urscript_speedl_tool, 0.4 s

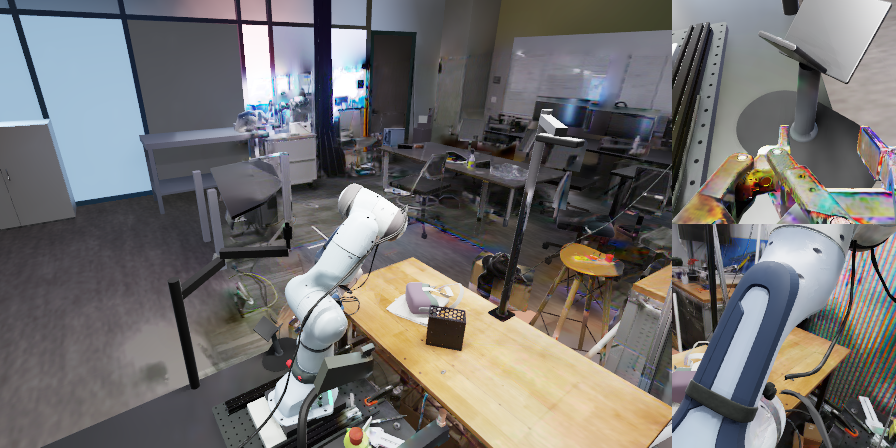R -164 955 1174, -73 50 -47, -46 15 87, 54. Camera 1020, 0 40 92, 100 0 0

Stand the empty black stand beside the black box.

speedl(in_tool([0.001, 0.003, 0.005, -0.01, 0.02, 0.00]), a=5)
rq_move(98)
